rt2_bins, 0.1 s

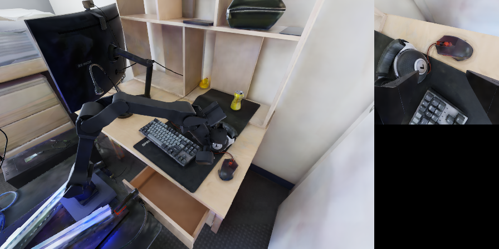R 402 -324 128, 41 -30 -86, -88 -36 -30, 77. Camera -6 -467 618, 63 42 -65, 56 -83 0

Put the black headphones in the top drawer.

0 143 143 133 122 134 153 26
